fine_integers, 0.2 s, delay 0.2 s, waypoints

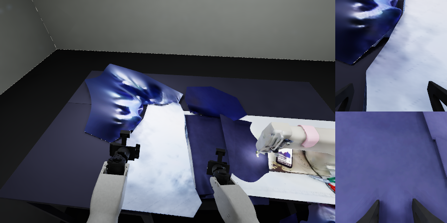R 576 -191 21, 70 -17 -70, -21 -98 3, 40. L 607 272 151, 81 5 -58, -3 -99 -13, 89. Base. Camera 157 61 865, 69 1 -72, 1 -100 -1
57557,-19091,2103,27801,-2736,11725,3980,60739,27179,15083,-27014,1322,-13846,8944,0,0,0

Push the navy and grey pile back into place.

57932,-16687,2103,27932,-3067,11865,3998,60742,27160,15101,-27016,1320,-13853,8924,0,0,8
